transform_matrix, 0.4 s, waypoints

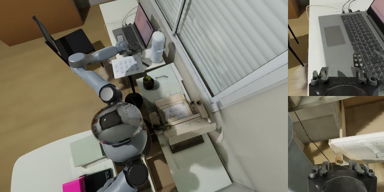R -31 -227 140, 64 20 -74, 1 -97 -25, 50. L 208 810 270, 13 60 -79, 98 -20 1, 59. Camera 84 -83 1392, 11 29 -95, 93 -36 0
right matrix: 0.766 0.006 0.643 -0.031 -0.160 -0.967 0.199 -0.227 0.623 -0.255 -0.740 0.140; gripper: 0.050
left matrix: 0.151 0.980 0.130 0.208 0.771 -0.199 0.604 0.810 0.618 0.009 -0.786 0.270; gripper: 0.059

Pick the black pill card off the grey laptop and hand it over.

right matrix: 0.765 0.006 0.643 -0.031 -0.159 -0.967 0.199 -0.227 0.623 -0.255 -0.739 0.140
left matrix: 0.149 0.981 0.127 0.228 0.772 -0.195 0.605 0.800 0.618 0.008 -0.786 0.267; gripper: 0.058
